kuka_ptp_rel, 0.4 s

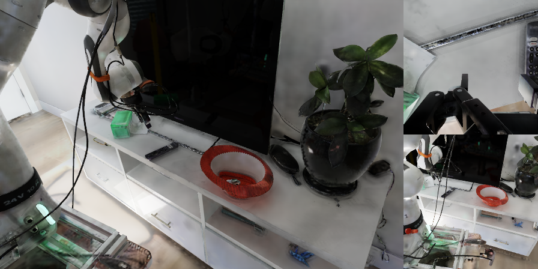R joints -23 41 30 -120 -74 154 -86, 569 102 118, 21 -11 -97, -45 -89 0, 63. Camera -173 -640 685, 72 44 -54, 48 -88 -8

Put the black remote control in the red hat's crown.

PTP_REL {A1 -7.90, A2 1.79, A3 2.17, A4 -0.72, A5 7.14, A6 -0.15, A7 -13.09}
GRIP(62.4)
